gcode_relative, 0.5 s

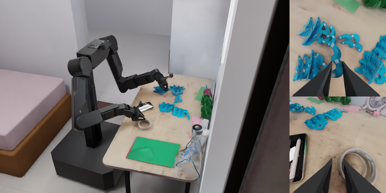R 408 -105 40, 66 45 -60, 56 -83 0, 29. L 476 263 78, 45 21 -86, 49 -87 5, 26. Camera 909 -1467 1216, -28 78 -56, 94 34 0

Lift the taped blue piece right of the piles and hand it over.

T1 G91 G1 X1.5 Y-1.3 Z17.2 A-0.1 B0.1 C-0.1 S30.1
T2 G91 G1 X-0.2 Y-18.5 Z8.9 A-0.2 B-0.3 C-20.5 S21.8
